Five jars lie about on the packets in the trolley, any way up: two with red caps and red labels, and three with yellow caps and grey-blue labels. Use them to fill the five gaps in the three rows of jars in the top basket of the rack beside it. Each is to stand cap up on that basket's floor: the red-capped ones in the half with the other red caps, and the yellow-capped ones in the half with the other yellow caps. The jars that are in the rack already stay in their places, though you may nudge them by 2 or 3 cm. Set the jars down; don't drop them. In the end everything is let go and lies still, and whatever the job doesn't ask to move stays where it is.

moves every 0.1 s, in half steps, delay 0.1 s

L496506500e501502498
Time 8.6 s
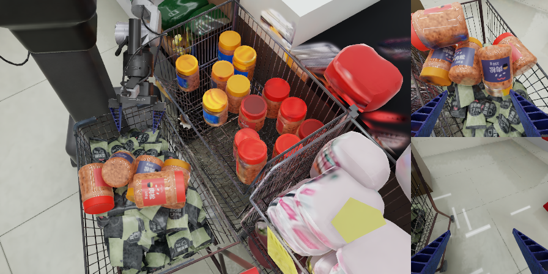C562 R339732317515560421402497479104e321696436 L447731375493556418400502510103e454670495

L486520501504500505500e508506493
L472536505509498509500e516512488
L464548508510498510500e519516483
L456554510512500511500e520518479
L459554512512500511500e521520478
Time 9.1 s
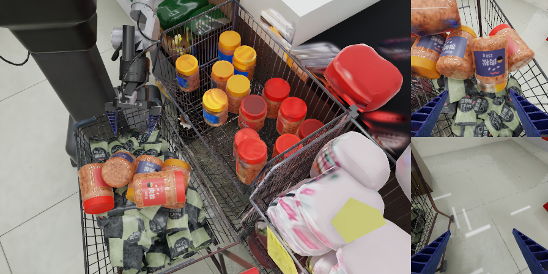C562 R339732317515560421402497479104e321696436 L442739376491561421400495507103e457672492

L465548510510500508500e520516479
L473538508509500505500e517514482
L481524506e511510488
L492510502e506504494
L497502501
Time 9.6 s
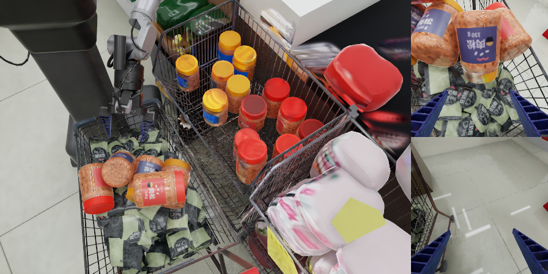C562 R339732317515560421402497479104e321696436 L435749378489566425401489506103e461675488

hold
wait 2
R500500500493472537500 L494514481
R500500500486446572500 L490530465501498503500
R504500500485438581500e413474484 L487540452503498504500
R505502503484436583500e414468478 L489544449504498502500
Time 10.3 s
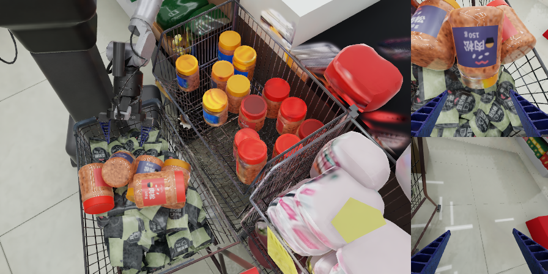C562 R338732317514560421418463457104e313694436 L434753374488566426401489506103e460680483

R517492514484456550500 L491540454
R527488530488476518500 L494538460
R533486541486476513500 L497530469
R533484543482474515500 L496522473e508516468
R533484543482474515500 L498516483e512510474
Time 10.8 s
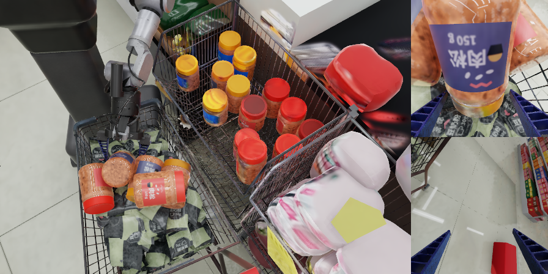C562 R343729323521553418455431443104e301688439 L432762363488567426401488504103e458688473

R532484542483474514500 L497512489
R531486540482472515500 L498506495500500500460
R529488539482472515500 L499502497500500500460
R528488536483474514500 L500500500500500500460
R528488536482474515500 L500498500500500500460
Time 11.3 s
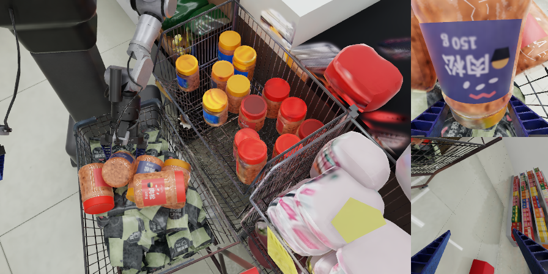C562 R351724333535543417480417448104e295683449 L432764362489567427401488504083e460689469

R529488534481472515500 L500494504502502501460
R529490534482472515500 L498488508504504502460
R526494535482474515500 L500480512504506502490
R527492533483474514500 L500474513504506502490
R526494532484474516500 L499474515504506500490
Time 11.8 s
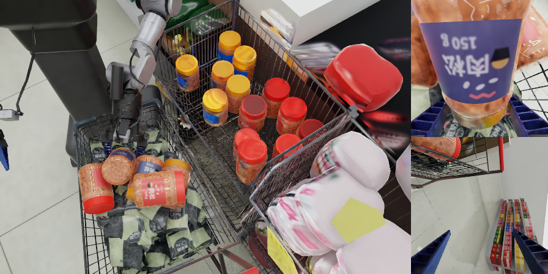C562 R358721340549535420501408461104e291678453 L432762363486569429401486506083e464688470

R528490531482474515500 L496474516504508500490
R530492532482474515500 L497472514504508500490
R528494531482474515500 L497472514505508503490
R529492530482474515500 L495472513505508503490e542484491
R532494529482474515500 L497470510504508500490
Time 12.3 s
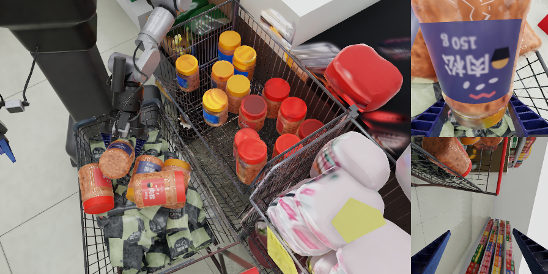C562 R367718349564530429525405482104e286674452 L432756368481573434402485512083e473684470

R535492528481472515500 L493468508505508503490
R535492528482472515500 L495470509505508503490
R536494526482474515500 L496470503504508502490
R540490527481472515500 L496470498504508502490
R543492526481472515500 L497470494504508502490
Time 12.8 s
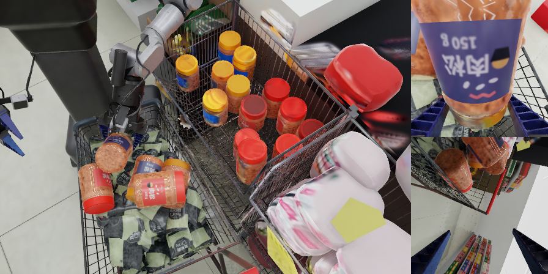C562 R376716356576529441540408506104e282671446 L431749371475576441403481517083e481680466

R544494524481472515500 L495470493504508502490
R549498520482472515500 L493470492504508502490
R551500514482472515500 L493470492504508502490
R557506504481474515500e500504420 L495470493504508502490
R559514496480474516500e509506409 L495470493504508502490
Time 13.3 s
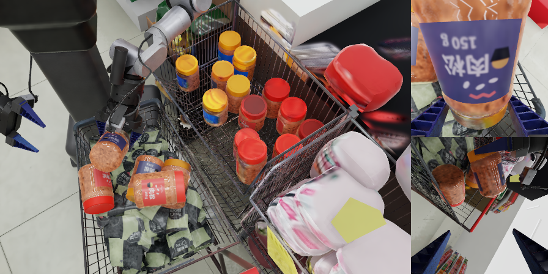C562 R388715361584531456547418532104e279669431 L429743371469579447405478523083e488678458

R563486484490484510500 L484450471511516506490
R564456474498496504500 L471428448515526510490
R564446478e519464378 L483418436510524508490
R558452482e524460385 L493426451509518505490
R535470490e518474430 L497458471504510502490
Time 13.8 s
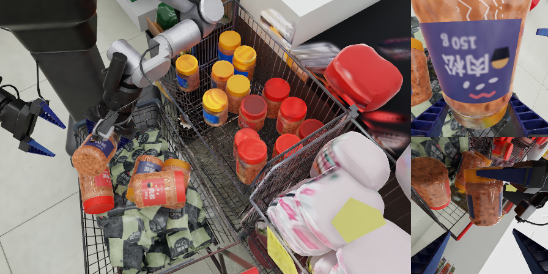C562 R402710357586534461548422540104e281667408 L424730365456582463412468534083e496674439

R513488500 L501486485
hold
hold
hold
R522510489
R543518480501498498500
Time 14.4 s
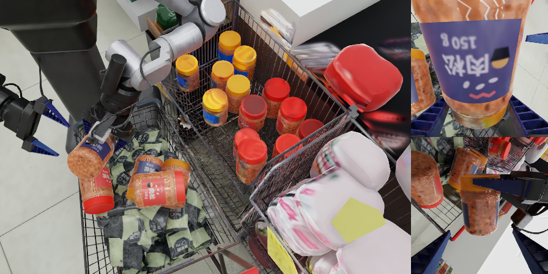C562 R407707355586533462548423542104e285665398 L424725362454582466413467537083e497672433

R556522476
R558526473
R551520478502500501500
R538516480
R534514484
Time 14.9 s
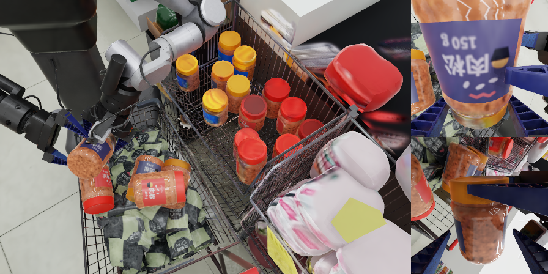C562 R421712349587533463547422541104e296671391 L424725362454582466413467537083e497672433

R525512488
R515508493
R506504497500500500460
R503500499500500500460
R500500500500500500460
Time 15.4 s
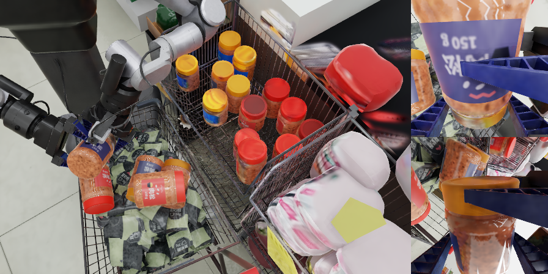C562 R425714347587533463547422541086e301673389 L424725362454582466413467537083e497672433

R500500500500500500460
R500500500500500500460 L500498500500500500521
R500500500500500500460 L502498501500500500521
R500500500534512484490 L512480507491496504517
R500498500566526470490 L522460514485492507500
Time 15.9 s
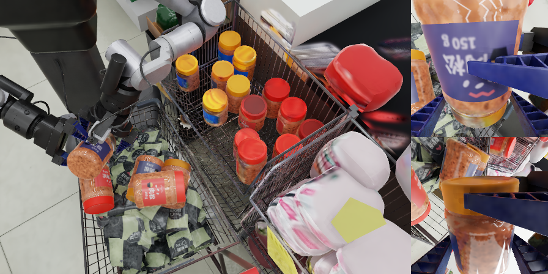C562 R425714347587534463547419536082e301673389 L424724362453581464413467537101e498671434

R504494502573530467490e502512513 L525454513483492507500
R504492502573530467490 L520452504482492508500
R502494501573528467490 L517452493482494508500
R503492499574528465490 L514454487485494507500
R504492497553520474490 L509468487488494505500
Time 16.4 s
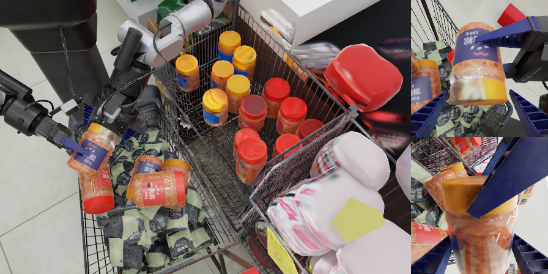C562 R425715347587534463519409462082e301676393 L429711361450570448414466537102e502666448

R503492499531512485490 L505482491492496502500
R503494499515506494490 L502492496497498501460
R503494499 L502498501500498500460
R503492499 L502502501502500501460
R502494501 L502502501502500501460
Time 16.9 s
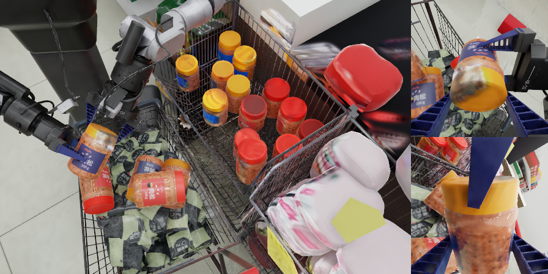C562 R425714347586534462507418443082e302677394 L430707359451566444413467537083e502665450

R504494502499500497523 L502502501502500501460
R502492501499500497523 L502500501500498500460
R485488507501500498518 L522506494
R466490513 L536512488
R460490515 L560502494505498496490
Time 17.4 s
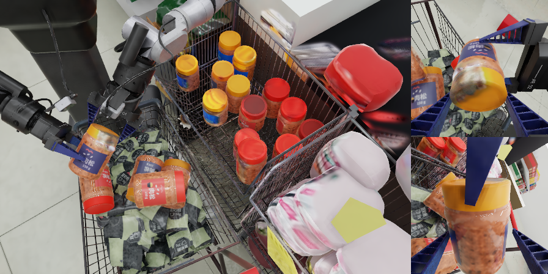C562 R423712348587533463507418443103e299676395 L432708359450566444414466537083e503663451

R460488515 L569484508507496495490
R462488516 L570476509507494492490
R463490514 L562472520509494491490
R461492513 L556464526510494490490
R459492512 L553460529509494487490
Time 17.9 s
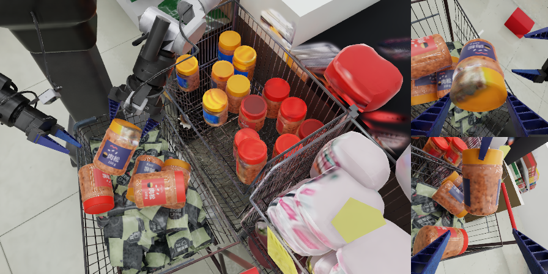C562 R413709352587533463507418443103e290672399 L448703362456573448411468531083e507650455

R476496507 L532474517505496491490
R475498504 L529474518506498494490
R465496506 L541464529512496491490
R458498507 L552456531511494488490
R475500504 L530472516507496492490
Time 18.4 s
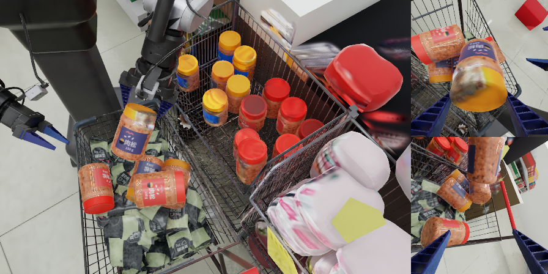C562 R404708354587533463507418443103e283667404 L458694370464581454407473525083e509642459

R473506499 L530474516507496492490
R463508496 L541464529512494491490
R455512494 L550456530511492488490
R472508496 L531472515506496494490
R466480500 L542464523509494491490
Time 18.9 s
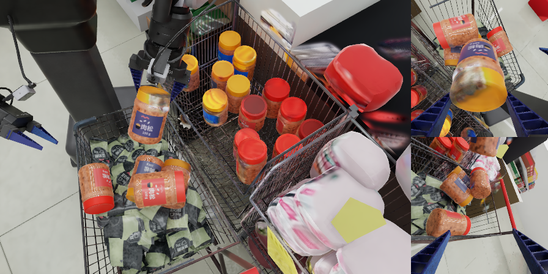C562 R397708353587533463506418443103e278662408 L467686376472587460404478519083e509637461

R450452504 L563444543515492485490
R447444505 L567436541512492486490
R453448506 L561442538510492490490
R473472504 L535468519506496494490
R493494501 L511490501e499482506
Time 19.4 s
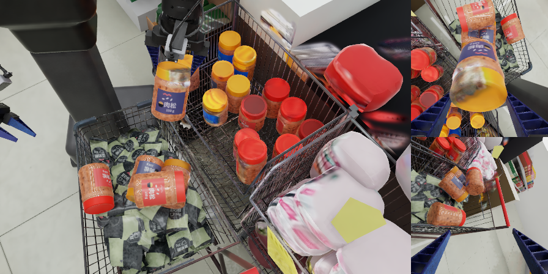C562 R385698354587533462507418443103e270649412 L480674386483593469402486511083e509633461

Le498486508
hold
hold
hold
L509510505500498500490e497504510
L530542523505494498490e488514530
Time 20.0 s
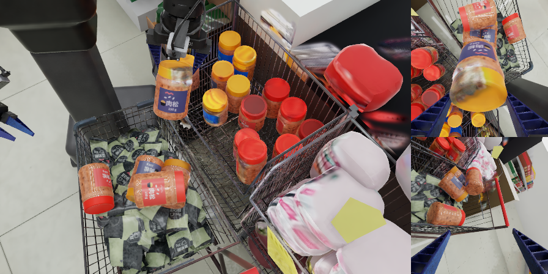C562 R385697354587533462507418443103e270648413 L481673387483594469402486511083e508632463

L558584557515490497490e476524557
L574618598523488495490e458526582
L579636643530486491490e437520602
L571640691537486491490e418508612
L551626728542488493490e401492610
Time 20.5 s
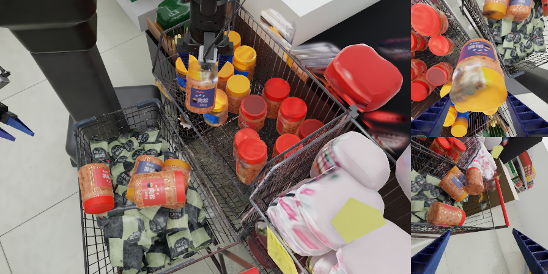C562 R385697354587533462506418443103e270648413 L498696405492598481400492502083e500637478

L526600749544490494490e391476600
L504568748544492494490e388466585
L484538721540494497490e398464563
L475518671530496498490e416468541
L478506602518498501490e447476521
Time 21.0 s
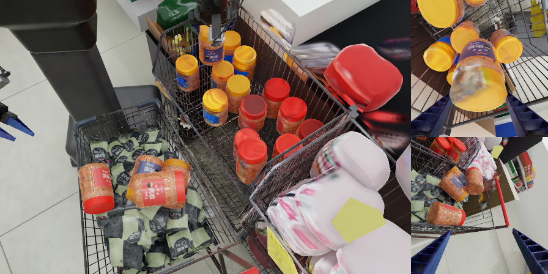C562 R385697354587533462506418443103e270648413 L504719469499598521400500494083e473632502

L487500541508500502490e480488507
L497500510
L500500504
L500500504
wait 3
L500516504500498500490
L502532505502494501490
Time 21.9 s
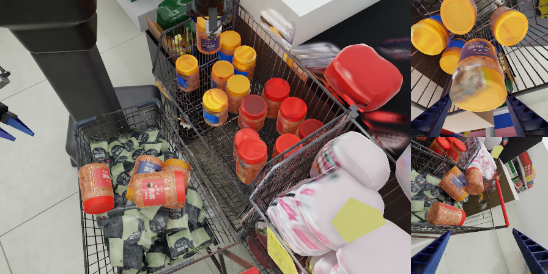C562 R385697354587533462506418443103e270648413 L502720478498596526400500493083e467630505

L499554502
L500568500
L495546497
L496546495
L501562498
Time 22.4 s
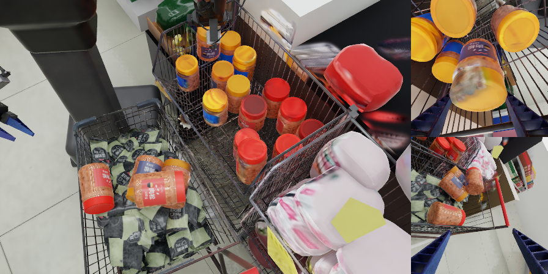C562 R385697354587533462506418443103e270648413 L502732479498596527400500491083e469637503

L496566495
L497566496
L497570496
L497550496
L497542496
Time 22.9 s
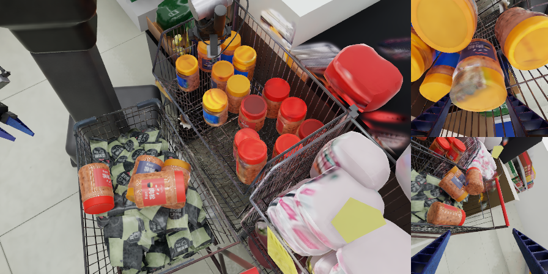C562 R385697354587533462506418443103e270648413 L502749479497596527400500491083e470647501

L499546497
L497542496
L497532496
L499522497
L499518497
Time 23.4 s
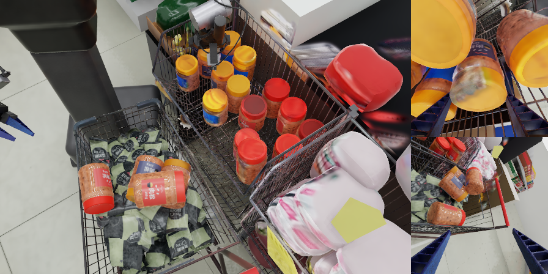C562 R385697354587533462506418443103e270648413 L502758480497596527400500491083e471653499

L500512496
L498508495
L500504496
L499502497
L499502497498500499517
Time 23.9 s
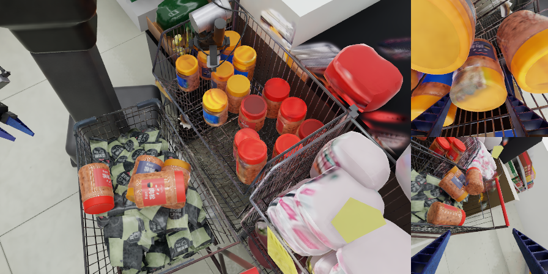C562 R385697354587533462506418443103e270648413 L502760479497596527400500491083e471654498

L499502497498500499517
L500478496499500502514
L500454496
L507426474498490499505
L504412450495478502500
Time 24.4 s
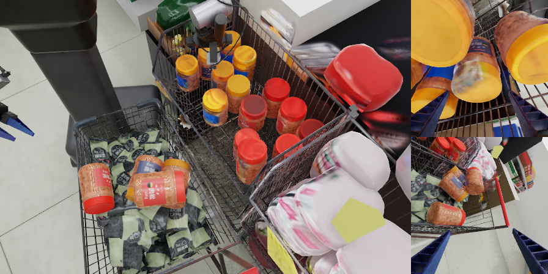C562 R385697354587533462506418443103e270648413 L502754478495596526401498489100e471652499

L508418431492472502500
L510430428492466502500
L510440423491466504500
L509442425491466504500
L509444425492464502500e546470478
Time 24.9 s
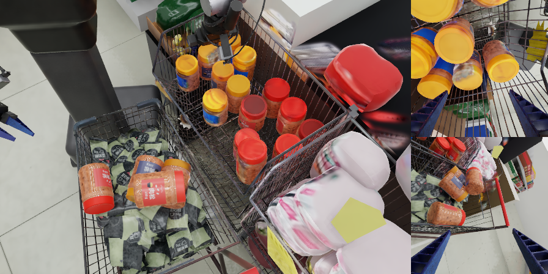C562 R385697354587533462506418443103e270648413 L501734461484597518409492460102e478648496

L509446425492464502500e551458478
L508444431495466504500
L508442427493466505500
L509442421491470504500e538466475
L509444425494472503500e539452474
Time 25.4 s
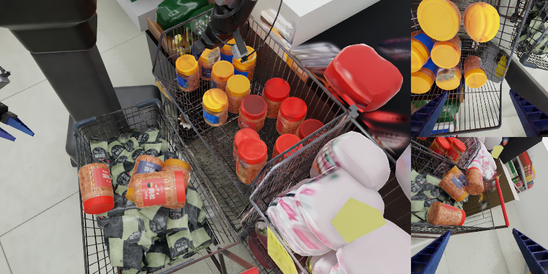C562 R385697354587533462506418443103e270648413 L502721443476597506425485435102e488644491

L507470463497484501500
L505492491
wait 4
L502502496e501502498
L502508483499494502500e505512491
L504514463495488504500e510526482
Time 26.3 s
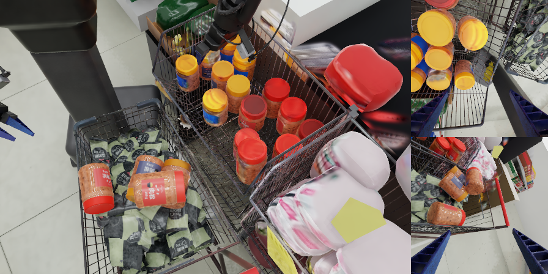C562 R385697354587533462506418443103e270648413 L503714433474596499435482426102e493639487

L506520447492484507500e513538475
L507524433490480510500e516546466
L506526419490476515500e520552454
L503528403490472518500e523556442
L499526393492472519500e521558432
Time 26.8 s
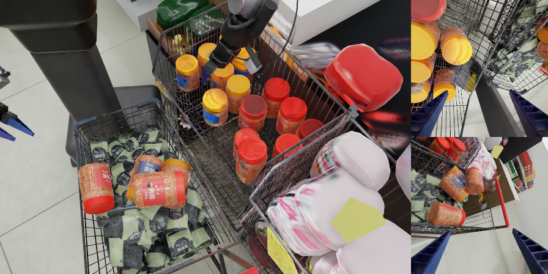C562 R385697354587533462506418443103e270648413 L504720417466593487452471417102e497649478

L497524384494474519500e520556422
L492518377495474522500e520550413
L488512372496474523500e516542408
L484506371497476521500e512534402
L481498371500478521500e509526400
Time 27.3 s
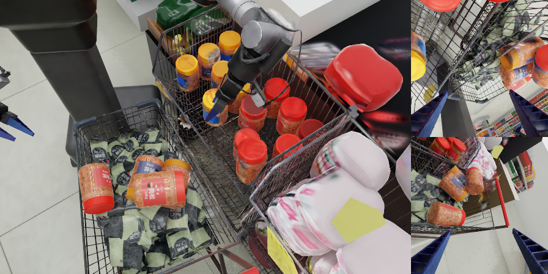C562 R385697354587533462506418443103e270648413 L503725390455585474478461410102e501661460

L478490377503480520500e505516398
L478484381504482518500e502506401
L480480391503484515500e500498409
L481474401504486514500e498492417
L481472414505488512500e496486425
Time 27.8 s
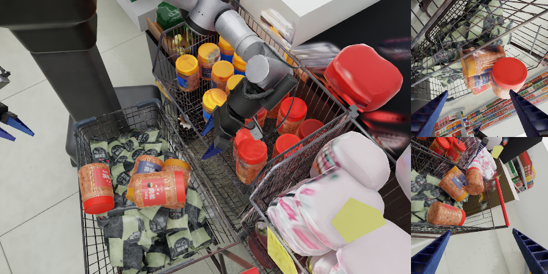C562 R385697354587533462506418443103e270648413 L497722356446577466504462408102e502665433

L483472427504490509500e494484435
L486476442503492506500e494486449
L492482457503494504500e496488461
L496488475e497490476
L499494490e499494490
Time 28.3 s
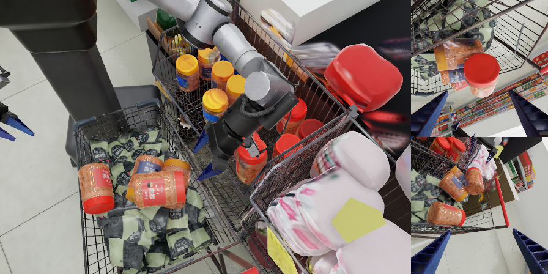C562 R385697354587533462506418443103e270648413 L493716341443574464513465407102e501662420

hold
hold
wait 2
L488516489
L474534481
L461546476
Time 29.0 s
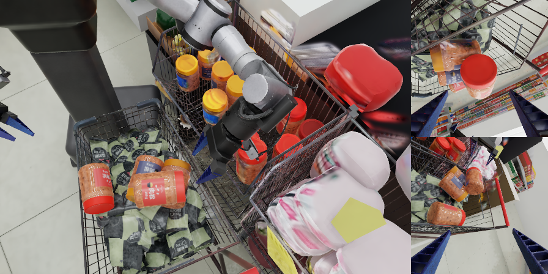C562 R385697354587533462506418443103e270648413 L492718339444574464514465407102e500663418

L459550475
L462544477
L468540483
L475532484
L479526488
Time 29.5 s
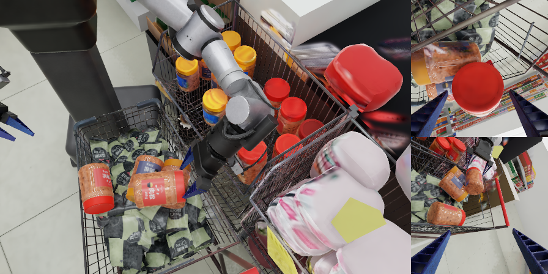C562 R385697354587533462506418443103e270648413 L483729333443574464514466407102e495668414

L486516492
L489512494
L493506496501500503460
L496502500501500503460
L497500501500500500460
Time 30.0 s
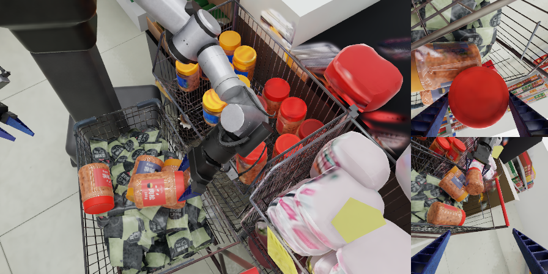C562 R385697354587533462506418443103e270648413 L480732331443574464514466407088e493669412

L497500501500500500460
L499478502500500500460
L501456503
L521426516501500489490
L535412533505500478490
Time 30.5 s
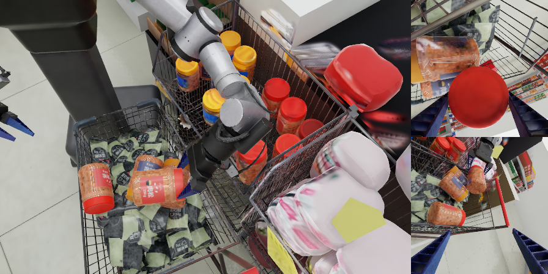C562 R385697354587533462506418443103e270648413 L481726333444575465514467407088e495667415

L545418543506502469490
L548430549508502465490
L550440550511500463490
L548442549511502463490
L548444549510502465490e534428534
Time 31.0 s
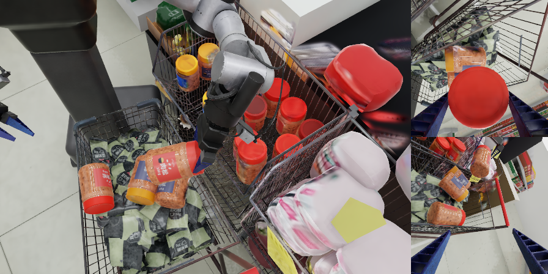C562 R385697354587533462506418443103e270648413 L493708344469591472506473404088e505656426

L549444547508500464490e531420535
L551446553510502465490
L552442556510502465490
L554442552509500466490
L550444550509500471490e510418533
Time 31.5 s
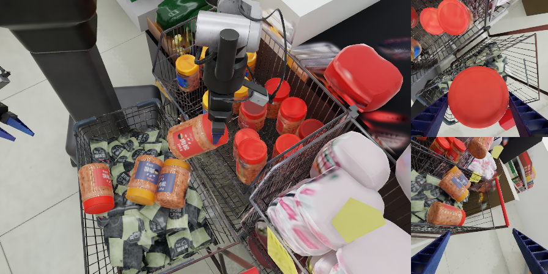C562 R385697354587533462506418443103e270648413 L507693358500598481499481402088e512638433

L529468527504500484490e505440523
L509492509
hold
hold
hold
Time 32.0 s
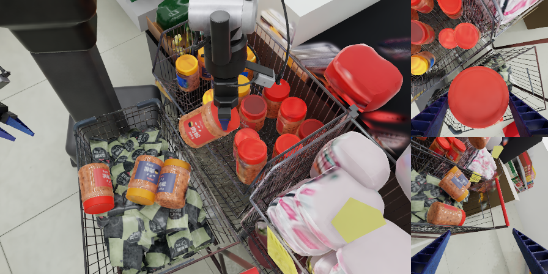C562 R385697354587533462506418443103e270648413 L512687363509598484497484401088e513629437

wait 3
L504504500e500500500
L519514508501496494490e501502507
L541528518501492485490e500504516
L555540525503492479490e501506523
L569546536504492472490e500506530
